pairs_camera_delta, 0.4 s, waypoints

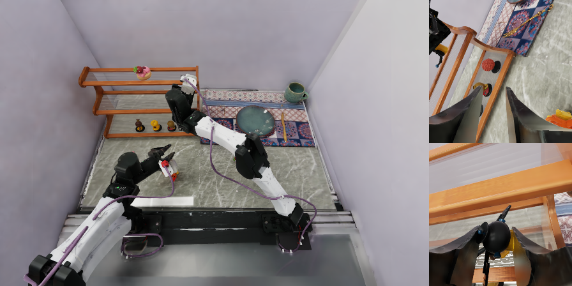R -150 -219 861, -5 -78 62, 95 15 27, 42. L -173 28 765, 72 -49 50, 37 87 31, 32. Camera 859, 2 -52 -86

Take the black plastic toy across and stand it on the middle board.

R: position x=+2 y=+0 z=+3 rotation rx=-0.3 ry=+0.6 rz=+0.0 grip=-42 | L: grip=+1
